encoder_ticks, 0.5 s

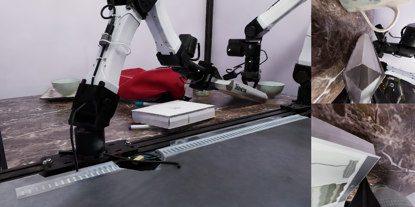R joints 22 82 43 -51 2 -13, 204 -336 28, 1 -2 -100, 53 -85 3, 0. L joints -64 122 71 22 24 -77, 186 -134 86, -1 -90 -43, 0 -43 90, 36. Camera -552 563 269, 83 -49 -25, -51 -86 -1
2295,2979,2539,1471,2074,1900,0,1321,3432,2859,2299,2320,1167,36

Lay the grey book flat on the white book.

2259,2918,2777,1217,2050,1839,40,1336,3165,2621,2352,2334,1139,33
